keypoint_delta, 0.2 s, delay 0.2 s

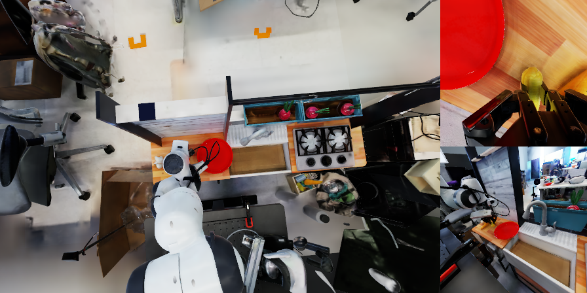R -181 1018 34, -8 99 10, -77 0 -64, 24. Camera 1143, 0 100 9, 100 0 0

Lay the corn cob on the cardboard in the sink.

R509446495483499486518499516
